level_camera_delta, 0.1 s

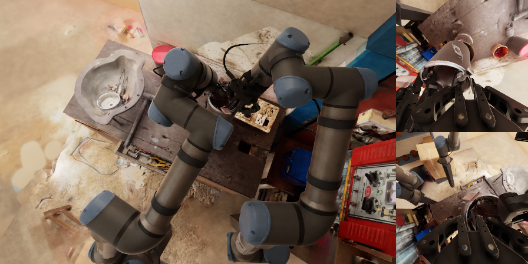R 122 737 282, -37 90 -23, -65 -6 76, 24. L 70 734 366, 37 90 24, -65 7 76, 25. Camera 1248, 0 97 26, 100 0 0

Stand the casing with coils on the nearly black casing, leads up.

R495497504501500501476 L498494506501500499475
